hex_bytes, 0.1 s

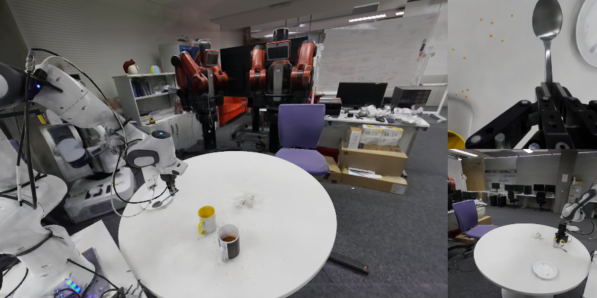R -300 535 713, -12 97 20, -48 -23 85, 10. Camera 696, -3 41 91, 100 8 0

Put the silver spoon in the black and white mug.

7EF7A47C17F87DA7C4FF8
